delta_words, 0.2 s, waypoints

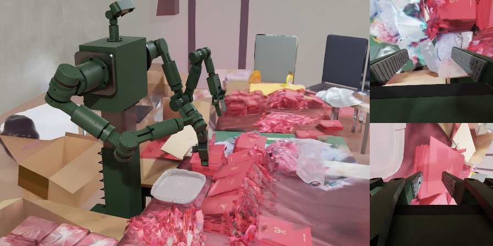R 99 835 1791, 11 73 68, 3 -68 73, 44. L 204 738 2167, 27 96 -11, -35 -1 -94, 85. Camera 918, 0 34 94, 100 0 0

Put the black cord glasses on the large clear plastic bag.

R left 1 up 5 near 7 tipaway 0 open 2
